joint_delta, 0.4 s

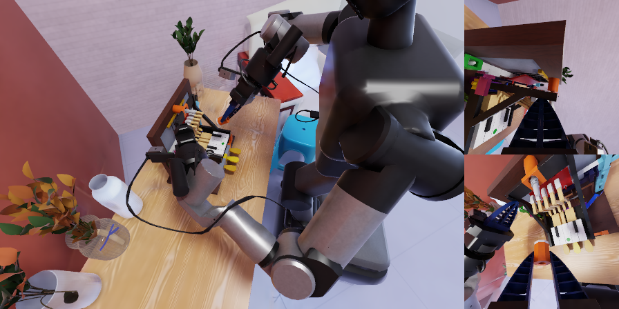R joints -65 -47 46 -141 -50 90 25, 349 4 320, 52 38 -77, -20 -82 -54, 27. L joints -24 43 -14 -103 91 41 48, 489 64 305, 54 -80 -26, 14 -21 97, 0. Camera 220 458 796, 13 -55 -83, -97 -22 -1

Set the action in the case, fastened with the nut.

R507497526499559490515473
